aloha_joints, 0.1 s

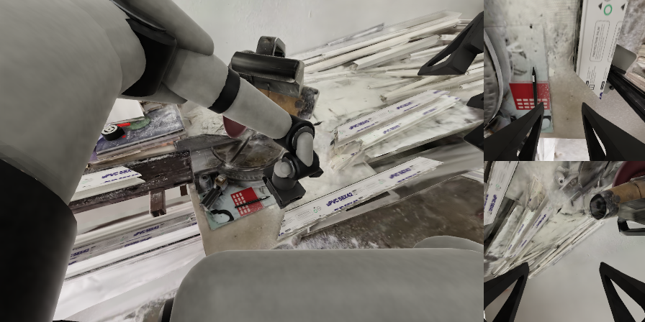R joints 42 76 126 -137 30 -37 -91, 326 -247 354, 78 1 -63, 30 87 39, 89. L joints -93 8 -102 -96 109 50 19, 348 -40 21, 6 1 -100, -92 -40 -5, 49. Torso joints 640. Base. Camera 63 61 468, 70 0 -72, -1 -100 -1
[-1.625, 0.144, -1.782, -1.684, 1.896, 0.874, 0.326, 0.54, 0.731, 1.333, 2.199, -2.393, 0.531, -0.643, -1.595, 0.99, 0.640, 0.000, 0.000, 0.000]

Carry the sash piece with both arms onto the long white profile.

[-1.625, 0.144, -1.782, -1.684, 1.896, 0.874, 0.326, 0.56, 0.731, 1.333, 2.199, -2.393, 0.531, -0.643, -1.595, 0.99, 0.640, 0.001, -0.010, -0.002]
